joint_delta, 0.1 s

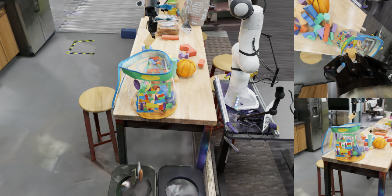R joints 5 1 -14 -90 19 86 -25, 549 6 356, -6 33 -94, -28 90 33, 28. Camera 507 1385 988, 4 -79 -61, -100 -5 0

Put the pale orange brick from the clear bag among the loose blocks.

R485441486423489545455473
